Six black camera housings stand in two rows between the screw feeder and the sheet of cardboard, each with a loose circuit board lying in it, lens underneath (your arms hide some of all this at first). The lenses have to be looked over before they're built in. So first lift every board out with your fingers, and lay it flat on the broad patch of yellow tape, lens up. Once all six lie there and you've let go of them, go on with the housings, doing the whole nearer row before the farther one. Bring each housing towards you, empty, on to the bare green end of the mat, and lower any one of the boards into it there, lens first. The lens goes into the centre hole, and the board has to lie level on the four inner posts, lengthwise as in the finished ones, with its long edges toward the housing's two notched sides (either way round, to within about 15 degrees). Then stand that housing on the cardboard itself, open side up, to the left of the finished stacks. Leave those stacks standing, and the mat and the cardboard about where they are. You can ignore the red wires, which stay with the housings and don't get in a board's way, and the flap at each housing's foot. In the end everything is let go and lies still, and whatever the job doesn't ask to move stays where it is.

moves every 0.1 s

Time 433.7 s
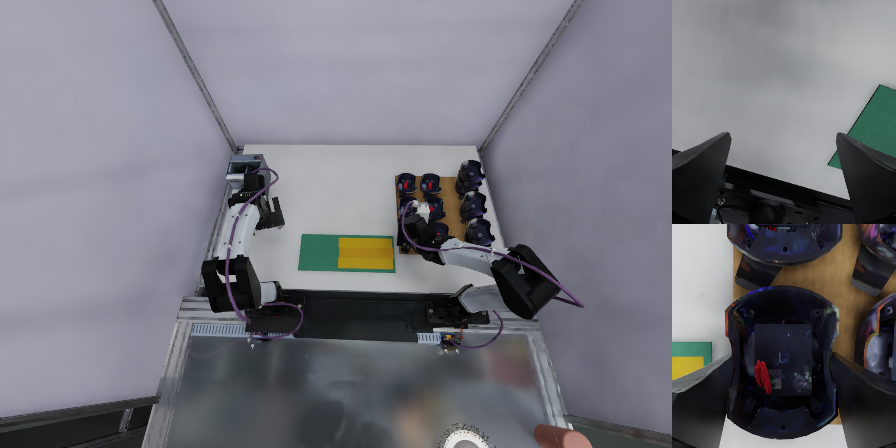C562 R562733362502569572600499498076 L430712359485593533595505531086

R502499501
R502500500
R502500500
hold
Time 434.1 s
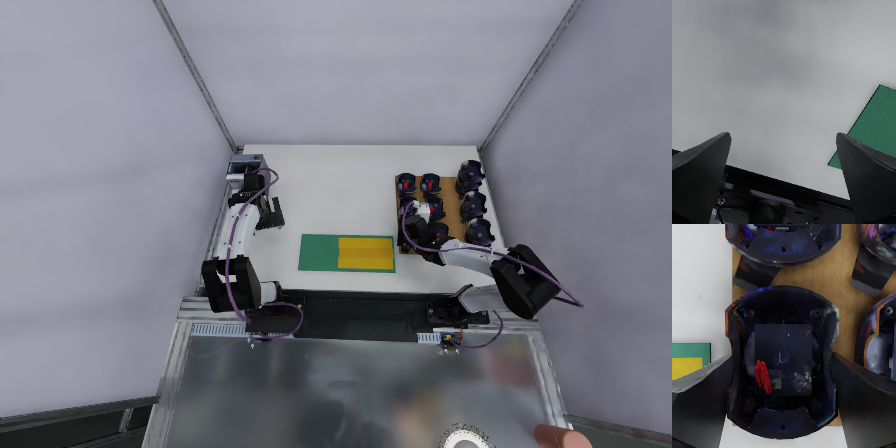C562 R562734362502568573600500497076 L430712359485593533595505531086

R501498501
R501498501
hold
hold
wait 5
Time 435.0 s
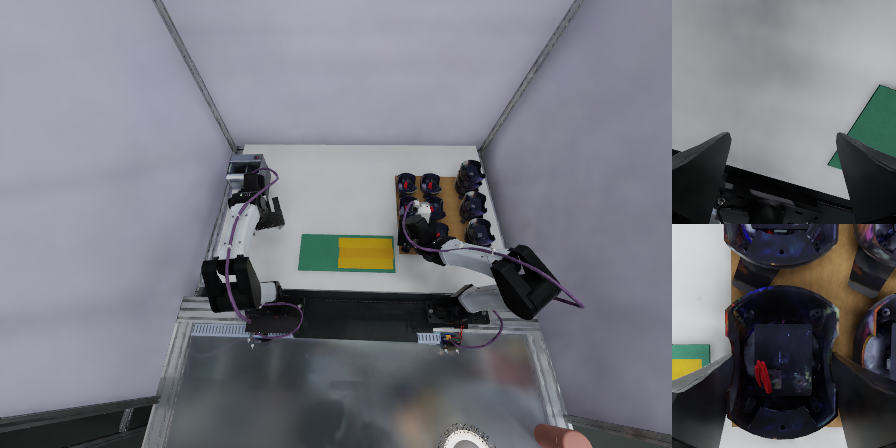C562 R562733362502568573600500497076 L430712359485593533595505531086

hold
hold
hold
R500500500499500500514
R500500500499500500513
